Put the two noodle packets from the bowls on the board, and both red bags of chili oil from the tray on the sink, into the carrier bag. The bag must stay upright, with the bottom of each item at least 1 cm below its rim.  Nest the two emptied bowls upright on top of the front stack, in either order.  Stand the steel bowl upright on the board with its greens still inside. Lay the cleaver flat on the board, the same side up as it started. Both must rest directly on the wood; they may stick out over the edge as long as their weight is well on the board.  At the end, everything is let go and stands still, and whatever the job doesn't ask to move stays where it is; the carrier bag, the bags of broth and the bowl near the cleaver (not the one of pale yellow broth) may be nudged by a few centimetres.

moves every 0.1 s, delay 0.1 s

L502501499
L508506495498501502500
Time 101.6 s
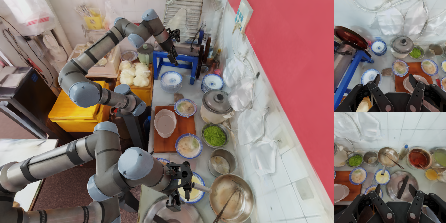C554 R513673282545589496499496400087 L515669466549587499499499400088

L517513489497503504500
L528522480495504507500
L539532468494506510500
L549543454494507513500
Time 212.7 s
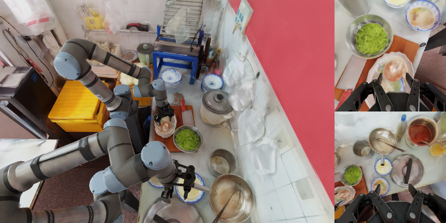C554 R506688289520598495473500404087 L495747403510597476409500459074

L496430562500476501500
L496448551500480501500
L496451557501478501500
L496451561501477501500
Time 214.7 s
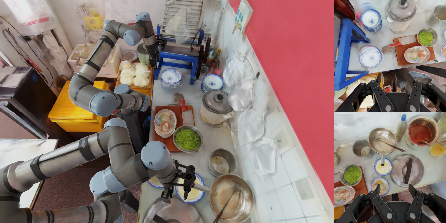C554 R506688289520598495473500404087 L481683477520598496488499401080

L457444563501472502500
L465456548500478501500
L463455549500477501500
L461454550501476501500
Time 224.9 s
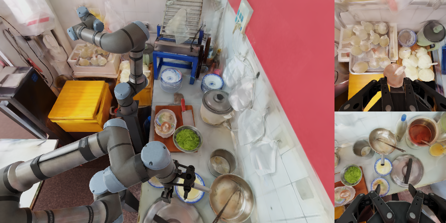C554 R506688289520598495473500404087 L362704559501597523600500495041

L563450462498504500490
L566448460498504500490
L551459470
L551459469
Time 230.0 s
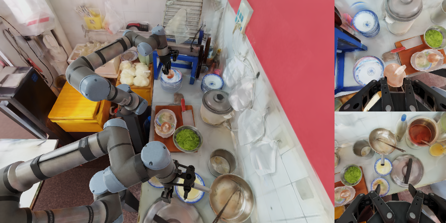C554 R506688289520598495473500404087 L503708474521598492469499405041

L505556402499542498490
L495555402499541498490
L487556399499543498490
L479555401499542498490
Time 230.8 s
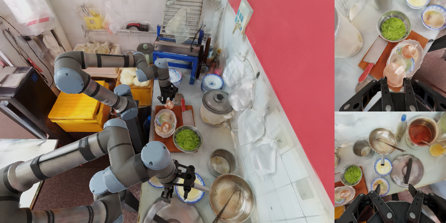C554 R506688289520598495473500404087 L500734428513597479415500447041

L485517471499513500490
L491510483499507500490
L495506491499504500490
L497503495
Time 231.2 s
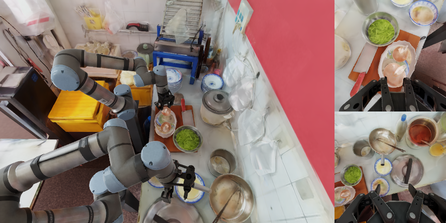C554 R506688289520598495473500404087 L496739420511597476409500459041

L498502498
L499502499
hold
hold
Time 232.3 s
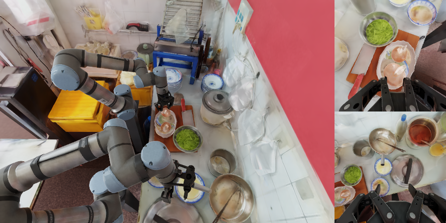C554 R506688289520598495473500404087 L496741419510596476408500460041

L500517500
L500519500
L500521500
L500518500
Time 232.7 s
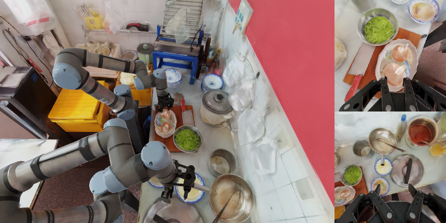C554 R506688289520598495473500404087 L496745419510596476408500460041

L500519500
L500519500
L500521500
L499517500
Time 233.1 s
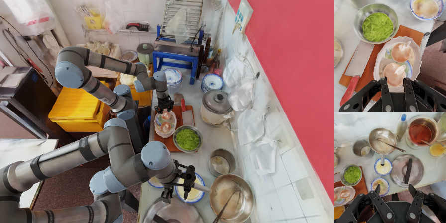C554 R506688289520598495473500404087 L496750419510596476408500460041

L499515500
L499511500
L500508500
L500505500
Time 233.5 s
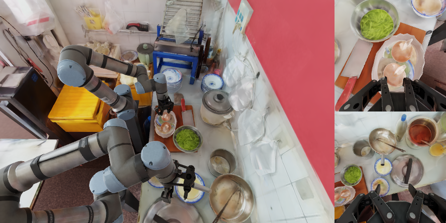C554 R506688289520598495473500404087 L496754419510596476408500460041

L500503500501500500523
L500501500501500500523
L500501500501500500523
L500500500500500500523
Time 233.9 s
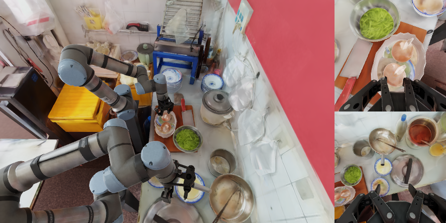C554 R506688289520598495473500404087 L496755419510596476408500460042

L500500500500500500521
L500500500500500500505
hold
hold
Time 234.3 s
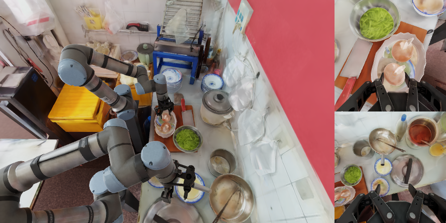C554 R506688289520598495473500404087 L496755419510597476408500460064

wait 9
L500491500
L500482500
L500462503
L501445506
L501435516500500500507
L501429524500500500507
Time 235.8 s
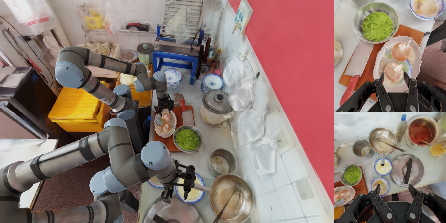C554 R506688289520598495473500404087 L496747420510597476408500460064

L500430535500500500516
L500432543500500500516
L500435549500500499519
L500436553500500499517
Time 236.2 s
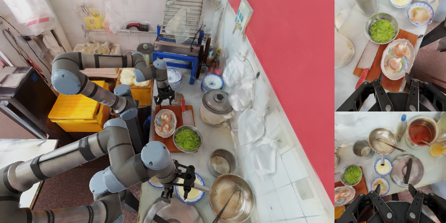C554 R506688289520598495473500404087 L496731427510597476408500460074

L499452541500500499511
L499467528500500500508
L499481516
L500490508
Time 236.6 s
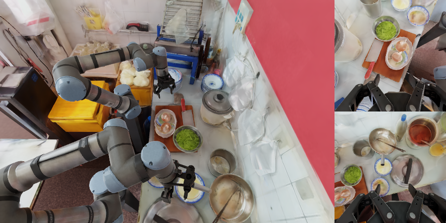C554 R506688289520598495473500404087 L496719437510597476408500460088

L500495504
L500497502
L500498501
hold
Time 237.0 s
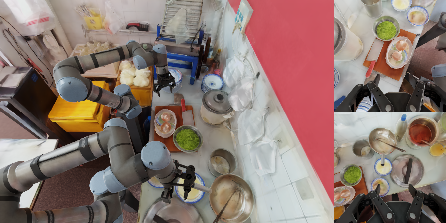C554 R506688289520598495473500404087 L496717439510597476408500460088

hold
hold
hold
hold
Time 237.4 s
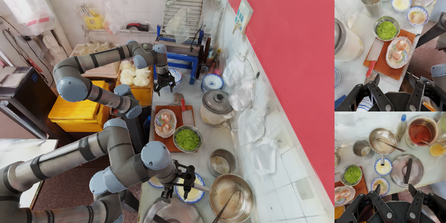C554 R506688289520598495473500404087 L496717439510597476408500460088

hold
hold
hold
hold
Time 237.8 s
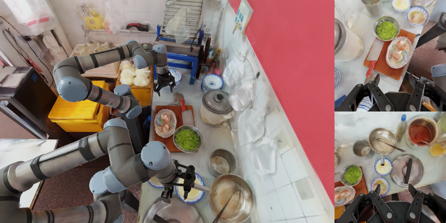C554 R506688289520598495473500404087 L496717439510597476408500460088

hold
hold
hold
hold
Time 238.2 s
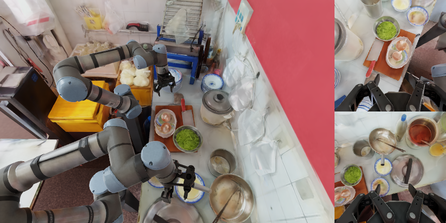C554 R506688289520598495473500404087 L496717439510597476408500460088

done
